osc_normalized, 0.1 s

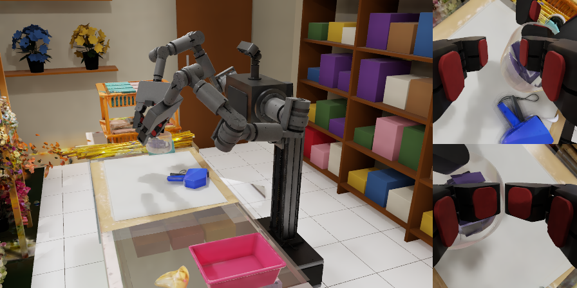R 616 -74 198, 32 38 -87, 77 -64 0, 2. L 618 6 232, 19 -67 -71, -84 -49 24, 59. Base. Head 0 50. Camera 913 1746 832, -32 -88 -34, -94 34 0

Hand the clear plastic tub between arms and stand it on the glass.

[0.000, 0.000, 0.000, 0.000, 0.000, 0.000, 1.00, -0.007, -0.009, -0.016, 0.000, 0.000, 0.000, -0.07, 0.000, 0.000, 0.000, 0.000, 0.000]
